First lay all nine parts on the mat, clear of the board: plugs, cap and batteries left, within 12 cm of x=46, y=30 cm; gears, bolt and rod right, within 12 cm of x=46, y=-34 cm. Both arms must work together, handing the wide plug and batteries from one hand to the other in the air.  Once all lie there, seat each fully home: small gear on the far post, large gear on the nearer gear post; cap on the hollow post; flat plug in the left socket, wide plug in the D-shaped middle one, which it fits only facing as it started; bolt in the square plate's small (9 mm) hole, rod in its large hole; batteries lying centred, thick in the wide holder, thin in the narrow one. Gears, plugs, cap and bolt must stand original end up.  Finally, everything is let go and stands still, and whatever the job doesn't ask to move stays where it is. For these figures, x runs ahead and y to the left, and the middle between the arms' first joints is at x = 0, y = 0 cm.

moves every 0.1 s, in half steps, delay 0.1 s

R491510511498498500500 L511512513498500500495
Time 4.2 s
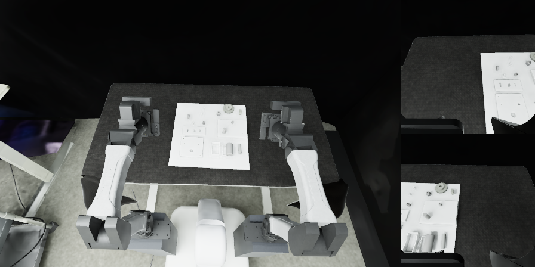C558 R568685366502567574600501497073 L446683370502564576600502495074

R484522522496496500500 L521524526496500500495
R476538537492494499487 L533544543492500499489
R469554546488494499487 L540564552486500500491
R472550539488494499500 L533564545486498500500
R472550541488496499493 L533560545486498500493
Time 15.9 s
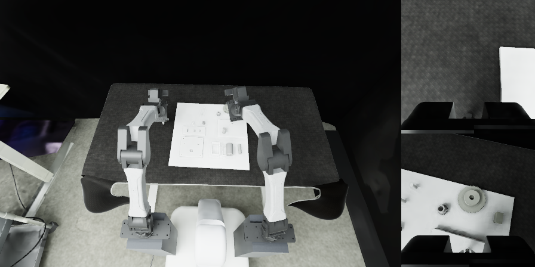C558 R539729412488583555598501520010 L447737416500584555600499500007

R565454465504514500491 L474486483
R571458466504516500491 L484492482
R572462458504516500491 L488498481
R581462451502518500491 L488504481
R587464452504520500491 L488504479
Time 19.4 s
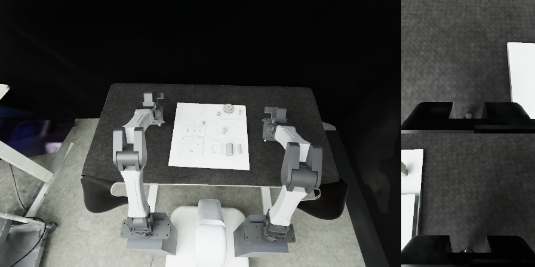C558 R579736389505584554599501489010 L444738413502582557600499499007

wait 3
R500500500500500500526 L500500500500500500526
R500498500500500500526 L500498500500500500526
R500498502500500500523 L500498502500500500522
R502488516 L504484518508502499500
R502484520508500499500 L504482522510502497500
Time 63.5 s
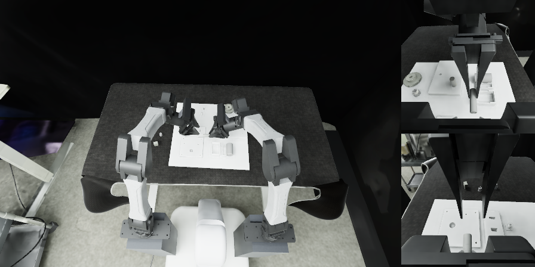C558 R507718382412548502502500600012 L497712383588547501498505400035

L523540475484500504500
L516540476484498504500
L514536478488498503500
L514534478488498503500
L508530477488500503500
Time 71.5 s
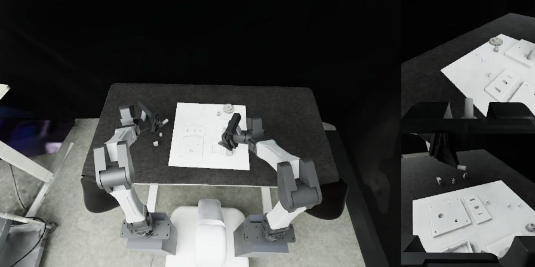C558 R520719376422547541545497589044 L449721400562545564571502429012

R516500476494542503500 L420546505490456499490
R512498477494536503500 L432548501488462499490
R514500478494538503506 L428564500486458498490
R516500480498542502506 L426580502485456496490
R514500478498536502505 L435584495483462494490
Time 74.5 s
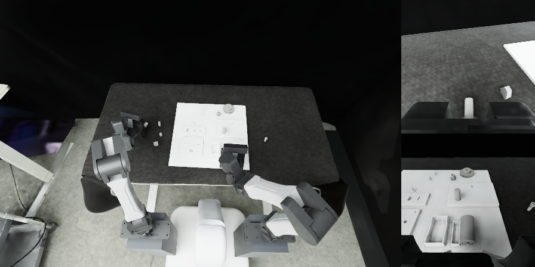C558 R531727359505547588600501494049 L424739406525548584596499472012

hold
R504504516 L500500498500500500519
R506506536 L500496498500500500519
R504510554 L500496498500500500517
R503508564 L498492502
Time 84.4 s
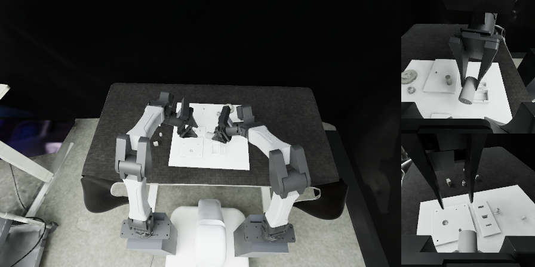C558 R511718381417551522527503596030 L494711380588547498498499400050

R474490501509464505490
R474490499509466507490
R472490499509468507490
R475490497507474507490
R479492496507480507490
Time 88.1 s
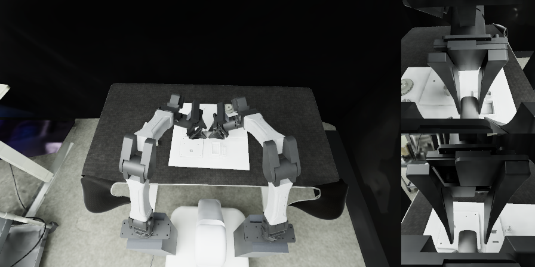C558 R507716381412548502502500600029 L504714381588547498496503400050

L500524498492500503500
L500520498494500501500
L500508502
hold
hold
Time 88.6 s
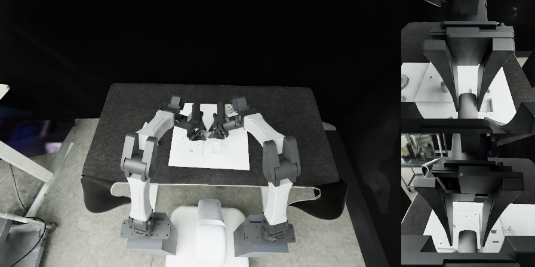C558 R507716381412548502502500600029 L504717380588548497496500400050

hold
L500498502500500500470
L500498502500500500470
L500498502500500500485
L500496500500500498492
L500496500502500498492
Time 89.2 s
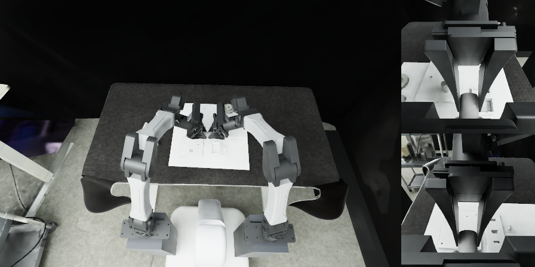C558 R507716381412548502502500600029 L504717380588548497497500400029

L500496500500500500492
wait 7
R500498500500500500519
R500496498500500500519
R500498498500500500515
R500498496 L502498504
R499498494 L502498504
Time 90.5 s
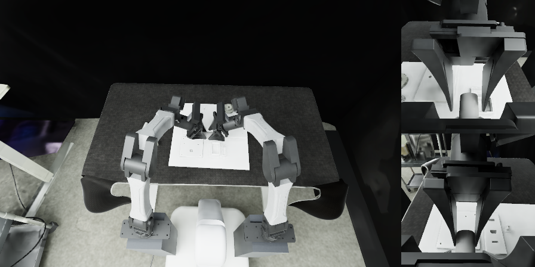C558 R507716382412548503503499600049 L504717380587548496497499400029

R499498494
R510496495 L480500502
R518494496 L458502503
R522490498 L436504503502492500490
R522486502 L417504515508484499490
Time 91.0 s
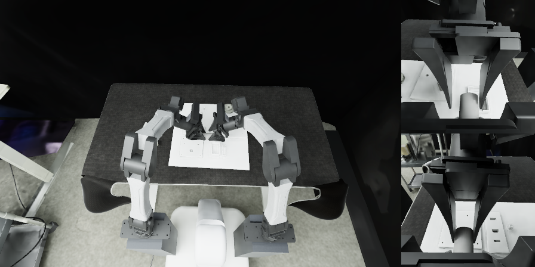C558 R507716381413549501502501600048 L502717379587548495497496400029

R533480504 L405506510506472499490
R538476502 L403500498504464502490
R530476503504500504500 L425488494504470502490
R527478505506504501500 L425484492500466502490
R525480503504508500500 L417494493500462502490
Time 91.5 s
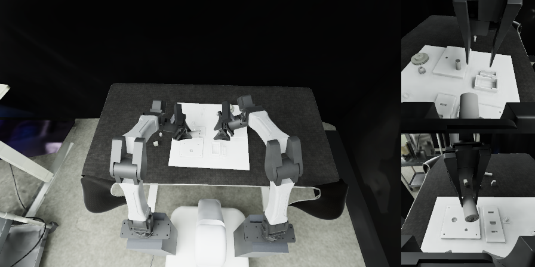C558 R513715381414550502504502600048 L486719383587547512514500401029

R522480502504508500500 L424500488496464502490
R520484502501520494500 L416502489494462503490
R518490500499530490500 L415502491494460503490
R517492490493530491500 L424502490496464504490
R519500488487534487493 L419502491496460504490
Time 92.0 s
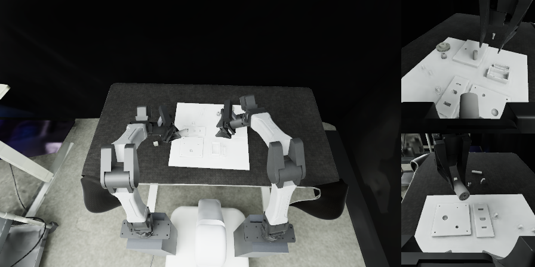C558 R516714385415552513513497599048 L472719383583546532536499407029

R521508490487538487493 L415502491496458504490
R517508488487534487500 L424502488496464502490
R517506488487536487500 L418504489496460502490
R517506492489540487500 L416506489496458502490
R517504492491534489500 L426504488496464502490
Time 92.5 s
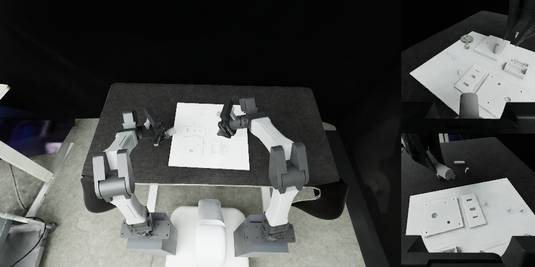C558 R518716387424559527534500594041 L458720384573547549556500417029

R519506490491536487495 L420506489496460502490
R519506494491540487495 L414508489498458502490
R517504492493534489500 L426508486496462502490
R519504494491536489500 L422516486496460502490
R522508496489540489500 L420524489496458502490
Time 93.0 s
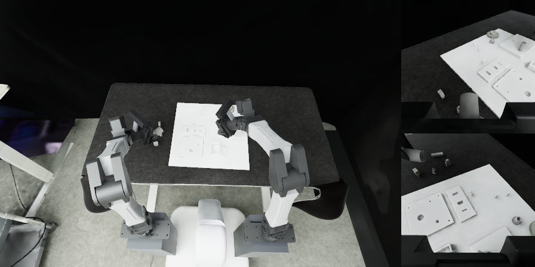C558 R520719389436566540553500585035 L443721385560547565574499432029

R519504494491534491500 L432522485496462500490
R519506494489536491500 L430532484494460501490
R520506496489538491500 L430540485496458500490
R518506496489534493500 L436540483494462501490
R516506496489534493500 L442550480490462497490
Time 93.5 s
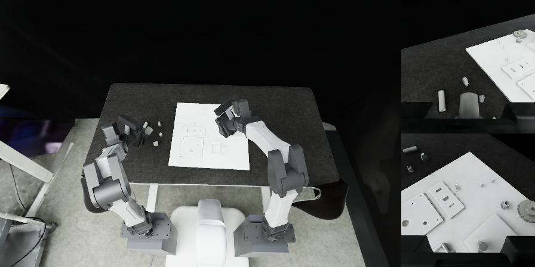C558 R523721390451572548570501571035 L430724387544545578587502450029

R516506498487534493500 L449554479490466497490
R514506502489532493500 L451556479490468497490
R511504505492524497500 L461552476488472497490
R510512503489526495500 L470546479490478497490
R512518501487528493500 L474542481492482499490
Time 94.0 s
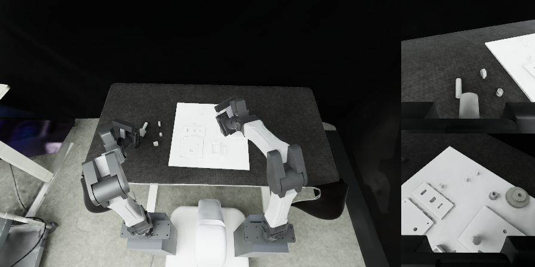C558 R526721391463577552582501557035 L423729387531546583594501465029

R510518503487530493500 L476542479492484499490
R508514501489524495500 L480540478492486499490
R510512503491526495500 L483540478492490499490
R510514503489526495500 L488540479492492499490
R510516503487530493500 L490542479494492499490
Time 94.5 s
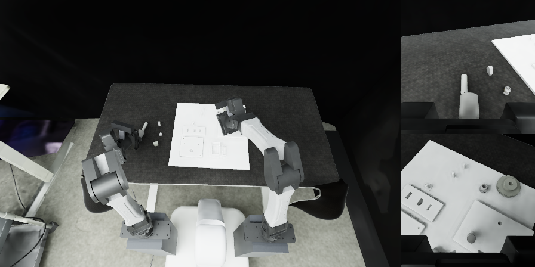C558 R527723392474581553590501543035 L420732387527546584595500469029

R508514501489524495500 L492538479494492499490
R506510499494516497500 L491532477492492499490
R504506498496508498500 L491526477492494499490
R502504496 L490522479494494501490
R499506494 L490522479494494501490
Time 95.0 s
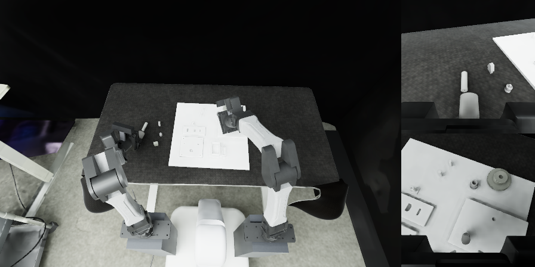C558 R529724393482583553595500532035 L420735387527546584595500470029

R499508494 L492522479494494501490
R497506494 L492518485494494501490
R498504496 L495510492
L496504496
L498502496
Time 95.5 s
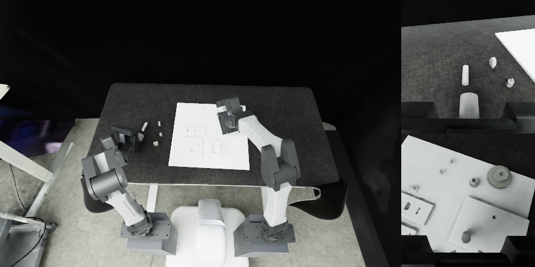C558 R529725393483584551595500532035 L419737385525549584596499472029

L500502498
hold
hold
R493502513 L502498500500500500519
R487504526 L506496499500500500519
R487510528 L504496500500500500514
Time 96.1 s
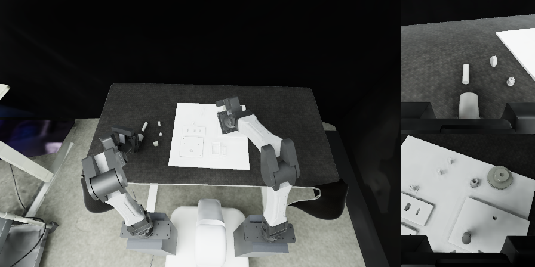C558 R528725394483584551595500532035 L419738384524549584596499473041

R492516519 L504494502
R497520510 L504492504
R497522508 L504492502
R497524508 L506486501
R499526506 L504478502
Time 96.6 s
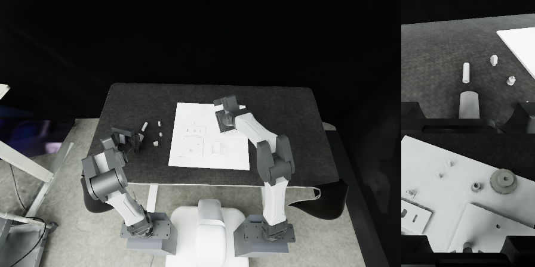C558 R527729397483584551595500532035 L419738384524549584596499473046

R500530500 L504470504
R502536496 L503458508
R503534492 L499440512508502503500
R507532487 L500428514508502503500
R506528485 L500422520508498503500
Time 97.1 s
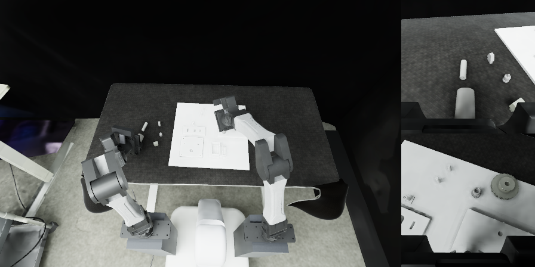C558 R526730400482583553595500532035 L420737381525553581596495473046

R506524485 L499420526511494505500
R506522485 L503430526507478505500
R506522485 L511442523500464502500
R505516487 L516452518496454500500
R504508496 L511460513494446499500
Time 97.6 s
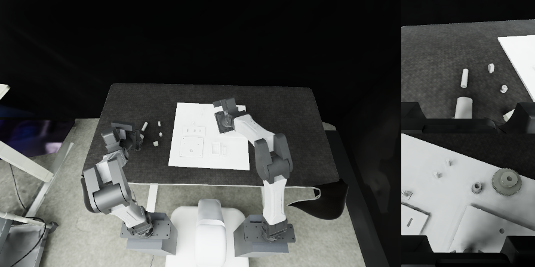C558 R526733398482584551595500532035 L422729383516554583598497483046

L507466511492442499500
L505466510492440499500
L504460514494438501500
L502448520500438502500
L502444522502438502500
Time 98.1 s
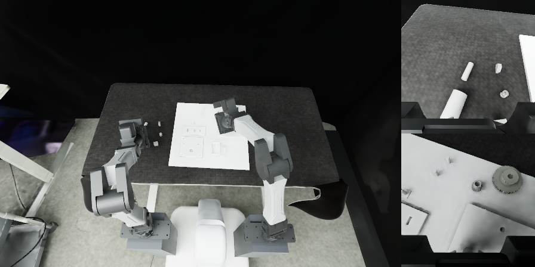C558 R526733398482584551595500532035 L428729382491565575599498514046

L504448520504438500500
L506452521504438498495
L510462521503438494500
L512472521503438494500
L516482518501440492500
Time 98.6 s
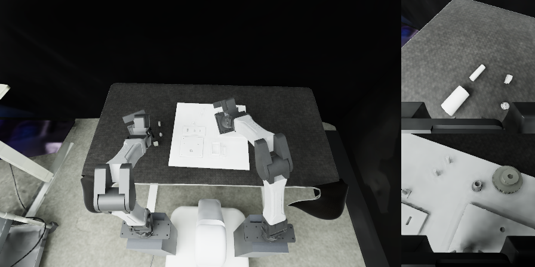C558 R526733398482584551595500532035 L430725383466570563588501547041

L518484518503440492493
L521482524505440491493
L523484526509440489500
L525488527513442489500
L527494527513442487500
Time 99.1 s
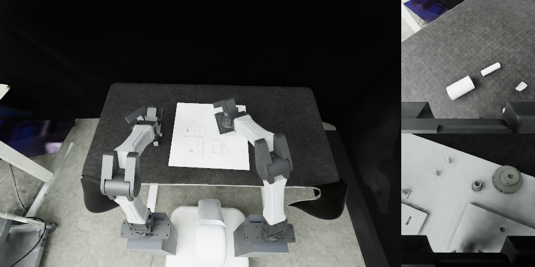C558 R526734398482584551595500532035 L433725381449576540567505574035

L529498525513444487500
L531500529514444484500
L533502527514444484500
L535502528514444482500
L537506528514444482500
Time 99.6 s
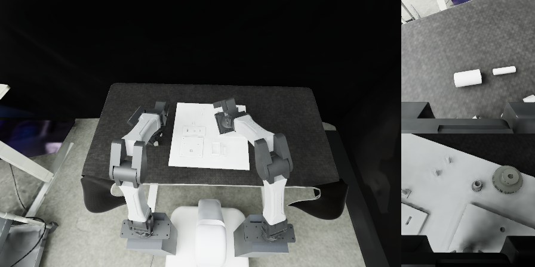C558 R526734398482584551595500532035 L436727381443580519537505593034

L539508526514444482500
L541510524514446482500
L537508522512460485500
L537508522512464485500
L536506518508466485500
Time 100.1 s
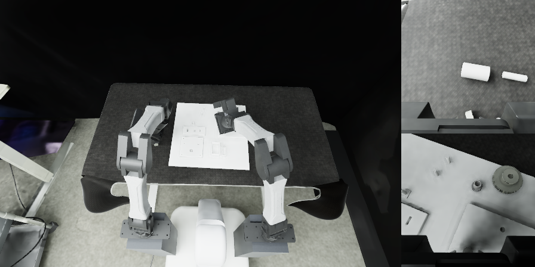C558 R526734398482584551595500532035 L439729382444583503507501600034

L536508516506464485500
L536512516506460483500
L536514516506456483500
L532512517506464485500
L526508515507476487500
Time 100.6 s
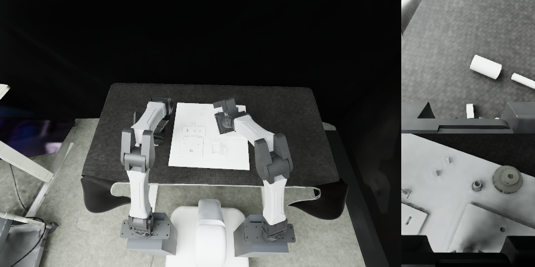C558 R526734398482584551595500532035 L442730382450586491484501599034

L520502514505486491500
L517500510503492494500
L515500512503496494500
L515502510501496494500
L511502507
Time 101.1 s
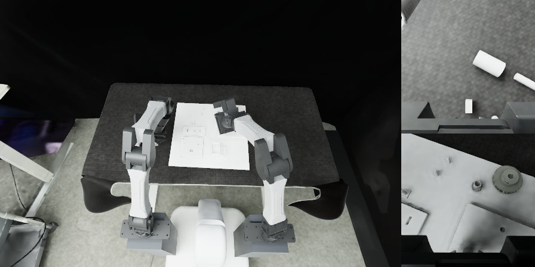C558 R526734398482584551595500532035 L444731383453588489476500597034

L506502503
hold
hold
hold
hold
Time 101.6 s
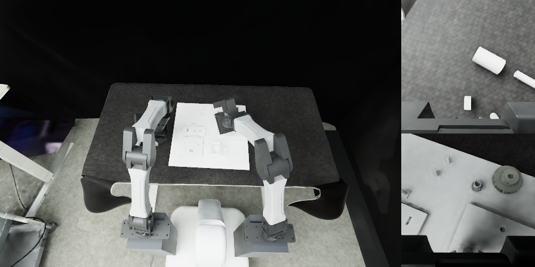C558 R526734398482584551595500532035 L445731384455589488475500597034

hold
R500500500500498500472
R500500500500498500472
R498500498500498500485
R498500498500500502493
R498500498500500502494
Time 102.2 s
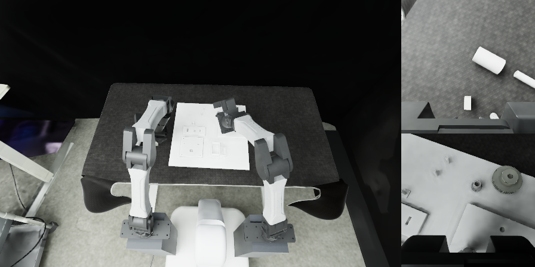C558 R526734398483584551595500532014 L445731384455589488475500597034

R500500498500500500494
R498494498
R500490498
R500484498502500502490
R500478500
R500472500504500502490
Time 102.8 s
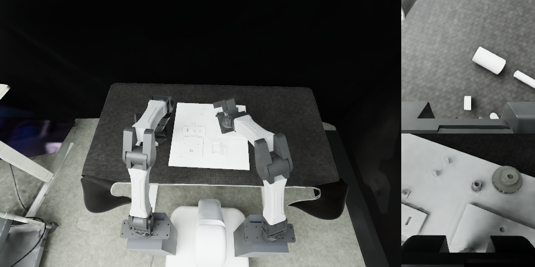C558 R526734398483584551595500532014 L445731384455589488475500597034

R500468500
R502462500506500501490
R502454500508500501490
R500446498508500503490
R500436498510500503490
R500428500513500505490
R502424500513500505490
R516430498510504503490
R532438497510508503490
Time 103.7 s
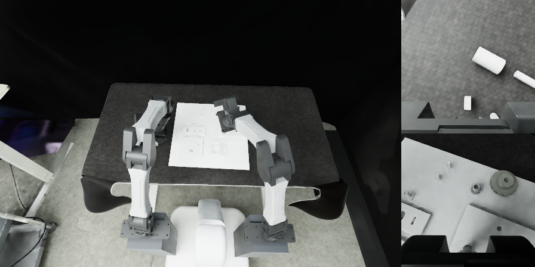C558 R527729398482583553595500532014 L445731384455589488475500597034

R555444490508514503490
R581446487506520501490
R580448493506520501490
R580448491508520501490
R579452487506520501490
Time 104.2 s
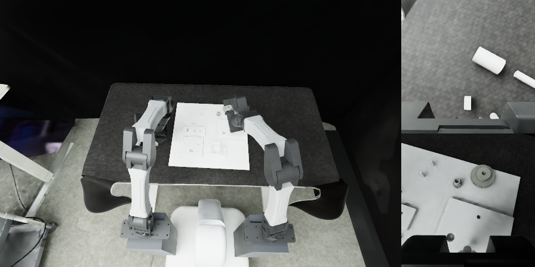C558 R538726395487583554597500524014 L445731384455589488475500597034

R589454484506522501490
R567456491508518501490
R567458489506518501490
R569460486506518501490
R585460483506522501490
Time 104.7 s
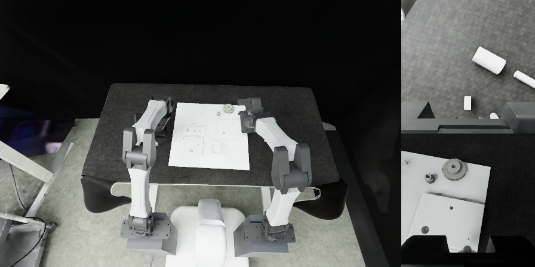C558 R552724392493584554599500513014 L445731384455589488475500597034

R565460487506516501490
R563460485506516501490
R569460484506516501490
R584462479504520502490
R567460487506516501490
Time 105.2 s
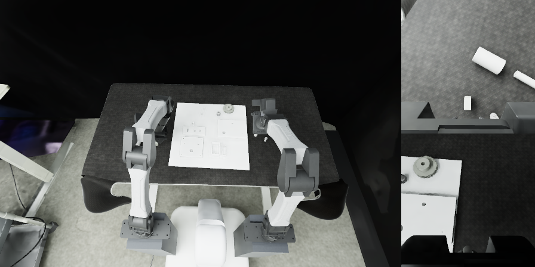C558 R567723389500584554600500499014 L445731384455588488475500597034

R563466487506514501490
R565472485506514499490
R578478479504518500490
R559474486506512499490
R555486488506512499490
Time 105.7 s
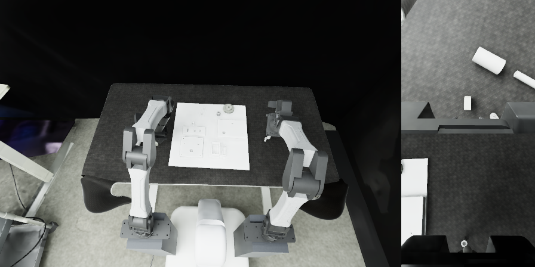C558 R582724386507585552599500486014 L445731384455588488475500597034

R555500488506514499490
R563508487506516499490
R547502489506512499490
R537506492504510500490
R530512495502510500490
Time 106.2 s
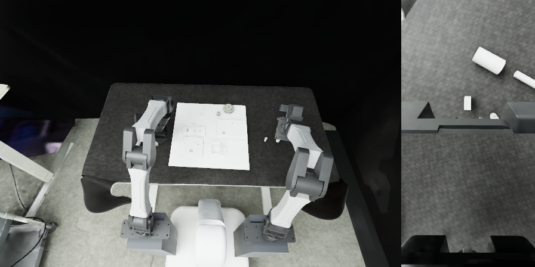C558 R592728384513585552597500477014 L445731384455588488475500597034

R532516497502512502490
R526514495500510502490
R519518494500508502490
R516516496500506502490
R514514496
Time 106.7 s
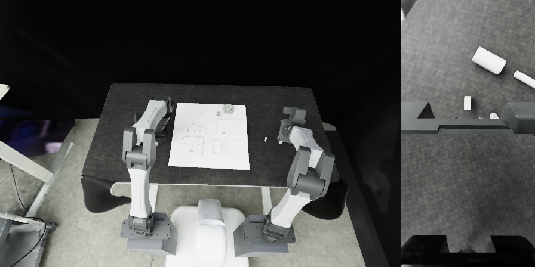C558 R596731383515584552596500473014 L445731384455588488475500597034

R514512496
R510512497
R508512499
R506516499
R506512499
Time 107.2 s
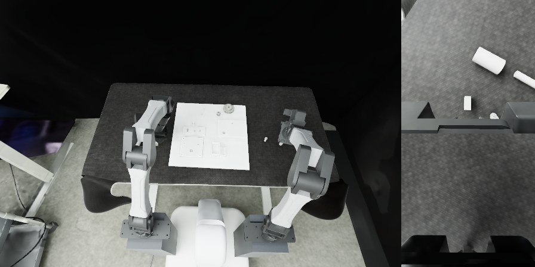C558 R597734383516584552596500472014 L445731384455588488475500597034

R506506497
R506500499
R506500497
R504500498
R506500497
R504500498
R504500498
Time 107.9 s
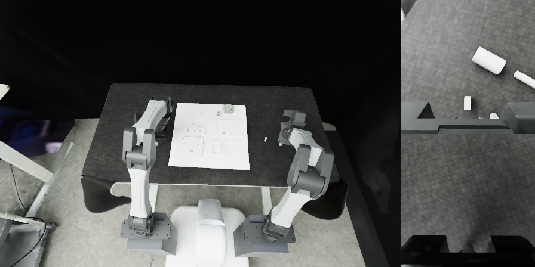C558 R598735383515584552596500472014 L445731384455588488475500597034

hold
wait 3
R500500500500500500526
R500500500500500500526
R498500500500498500523
R498496504
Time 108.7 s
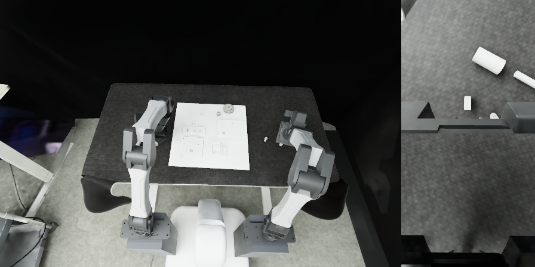C558 R598736382515584551596500471040 L445731384455588488475500597034

R498496504
R498496504
R498488504
R498480504
R498470504
R501458512
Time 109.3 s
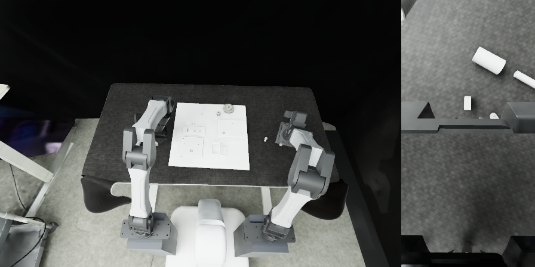C558 R598736381515586549596500471039 L445731384455588488475500597034

R502440518510500499500
R505422524512500497500
R497412526514498496500
R492400535515498494500
R473406549519492494508
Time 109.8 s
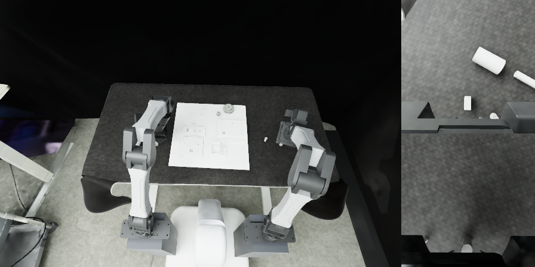C558 R597732379513588545596500471039 L445731384455588488475500597034

R458416559521488494508
R437434565522484496509
R431446566520484496500
R429454568520486496500
R429466572518486496500
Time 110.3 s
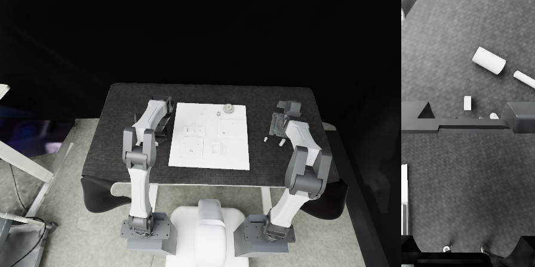C558 R588724388510584553598501480050 L445731384455588488475500597034

R429482572516486498500
R429494568514486498500
R451494550510492499500
R449490552510492499500
R444486560514490498500
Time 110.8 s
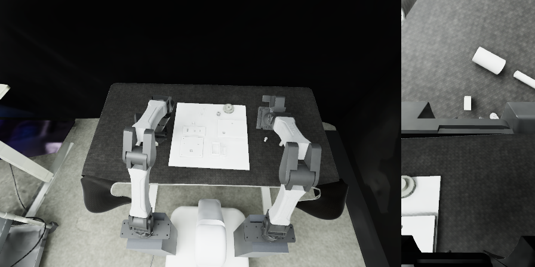C558 R574725398503581559600502491050 L445731384455588488475500597034

R431488572516488498500
R445488552512490499500
R445490550510490499500
R442488557512490499500
R433488570516488498500
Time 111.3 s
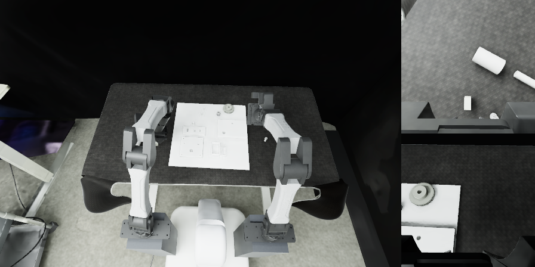C558 R564726407498578563600503499050 L445731384455588488475500597034

R441490553512490499500
R441490551510488499500
R438490557512488499500
R434490561514486498500
R439492549512488499500
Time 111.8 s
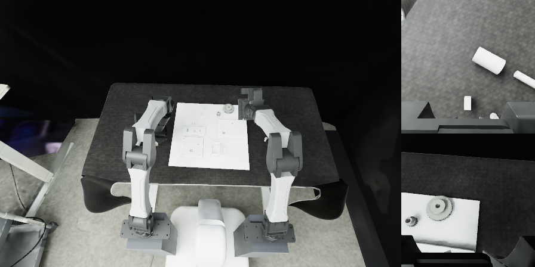C558 R553728417493574567600503507050 L445731384455588488475500597034

R446490542510488497500
R454488541510490497500
R458486541512490499500
R461488534510490499500
R465488530508492497500
